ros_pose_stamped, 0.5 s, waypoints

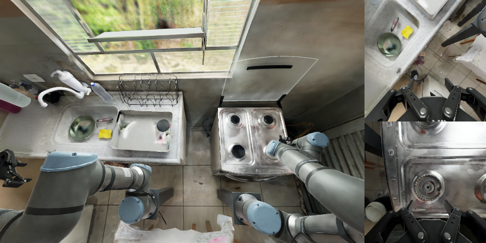R 335 -574 68, 0 0 -100, 100 -1 0, 87. L 149 829 383, -1 0 -100, -77 -64 0, 88. Camera 145 -1 1083, 37 9 -93, 3 -100 -8
right_pose: {position: {x: 0.3352, y: -0.5741, z: 0.0675}, orientation: {x: 0.709, y: 0.705, z: -0.001, w: 0.001}}
right_gripper: {position: 0.0869}
left_pose: {position: {x: 0.1490, y: 0.8286, z: 0.3826}, orientation: {x: 0.906, y: -0.423, z: -0.003, w: 0.001}}
left_gripper: {position: 0.0876}

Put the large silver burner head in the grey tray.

right_pose: {position: {x: 0.3348, y: -0.5687, z: 0.0287}, orientation: {x: 0.710, y: 0.704, z: -0.001, w: 0.001}}
right_gripper: {position: 0.0876}
left_pose: {position: {x: 0.1491, y: 0.8286, z: 0.3825}, orientation: {x: 0.906, y: -0.422, z: -0.003, w: 0.001}}
